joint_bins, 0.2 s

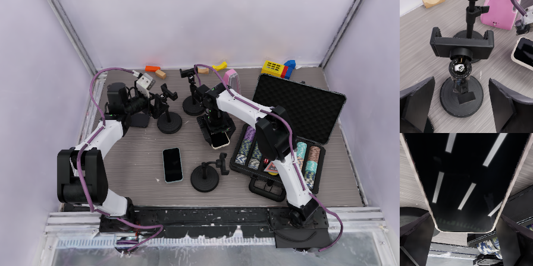R joints 39 131 112 -71 1 20, 310 -37 63, 0 -1 -100, 33 -94 1, 75. L joints -2 86 52 10 39 14, 416 190 189, 68 -66 -32, -69 -73 3, 69. Camera -175 18 965, 50 2 -87, -1 -100 -3

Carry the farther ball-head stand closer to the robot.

128 128 128 128 128 128 100 125 136 134 128 128 128 208
